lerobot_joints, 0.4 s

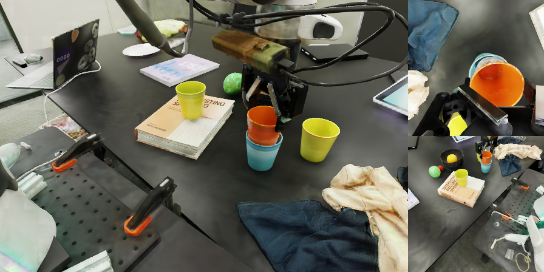R joints -33 16 15 -141 -8 155 6, 458 -134 124, 0 2 -100, 30 95 2, 78. Camera 53 -320 401, 60 53 -59, 65 -76 -2
{"j1.pos": -32.7, "j2.pos": 15.8, "j3.pos": 15.0, "j4.pos": -140.6, "j5.pos": -7.9, "j6.pos": 154.8, "j7.pos": 5.8, "grip.pos": 88}

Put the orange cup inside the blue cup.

{"j1.pos": -29.8, "j2.pos": 20.9, "j3.pos": 11.4, "j4.pos": -139.5, "j5.pos": -12.5, "j6.pos": 159.0, "j7.pos": 10.2, "grip.pos": 43}
